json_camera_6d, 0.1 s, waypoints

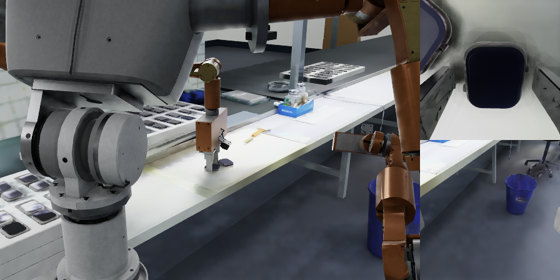R 405 18 1138, 24 4 97, 96 13 -25, 84. L 7 69 1236, 0 94 34, -30 32 -90, 48. Camera 500, 0 -94 -34
{"right": {"position": [0.405, 0.018, 1.138], "rotation": [0.134, -0.991, 0.009, 0.961, 0.128, -0.245], "gripper": 0.084}, "left": {"position": [0.007, 0.069, 1.236], "rotation": [0.953, 0.101, -0.286, -0.303, 0.322, -0.897], "gripper": 0.048}}

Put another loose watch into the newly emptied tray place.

{"right": {"position": [0.405, 0.018, 1.138], "rotation": [0.134, -0.991, 0.009, 0.961, 0.127, -0.245], "gripper": 0.084}, "left": {"position": [0.006, 0.071, 1.236], "rotation": [0.950, 0.105, -0.295, -0.313, 0.323, -0.893], "gripper": 0.027}}
